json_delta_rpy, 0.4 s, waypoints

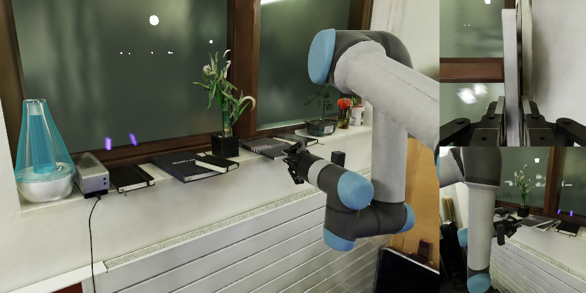R 608 -76 23, 97 -26 -1, -1 0 -100, 11. Camera -20 620 312, 79 -56 -27, -58 -82 0

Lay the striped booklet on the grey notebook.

{"arm": {"position": {"x": 1.1, "y": 0.2, "z": -3.1}, "rotation": {"roll": 0.0, "pitch": 0.0, "yaw": -0.1}, "grip": 0.00}}
